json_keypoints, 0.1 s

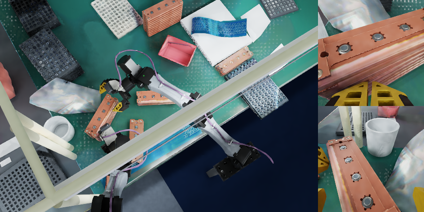R 511 44 131, -6 95 -32, 100 7 3, 92. L 410 124 85, 90 8 -43, 8 -100 -1, 0. Camera 58 72 1349, 25 -16 -96, -53 -85 0
{"right": {"points": [518.6, -69.1, 169.2, 455.5, 40.2, 129.4, 567.1, 48.5, 132.5]}, "left": {"points": [302.3, 115.1, 136.8, 411.1, 114.5, 85.2, 409.6, 134.4, 85.5]}}

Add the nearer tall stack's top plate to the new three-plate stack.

{"right": {"points": [518.9, -69.4, 165.5, 455.9, 40.4, 126.1, 568.6, 47.9, 128.7]}, "left": {"points": [302.0, 115.0, 136.8, 410.9, 114.9, 85.3, 409.2, 134.9, 85.6]}}
